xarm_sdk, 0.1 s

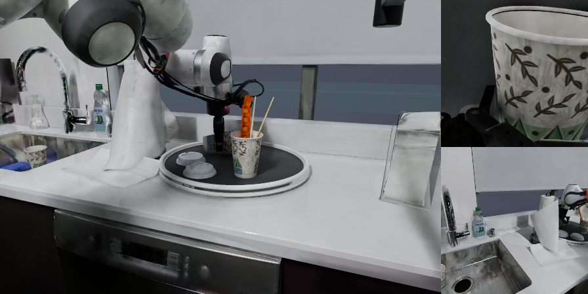R 786 -107 49, 15 6 -99, -87 -46 -16, 83. Camera -49 -541 310, 86 44 -27, 46 -89 0
arm.set_servo_cartesian([786.0, -106.6, 48.8, -170.9, -1.1, -62.2])
arm.set_gripper_position(841)

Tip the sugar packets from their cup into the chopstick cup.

arm.set_servo_cartesian([787.2, -100.6, 48.5, -170.0, 10.2, -60.1])
arm.set_gripper_position(846)
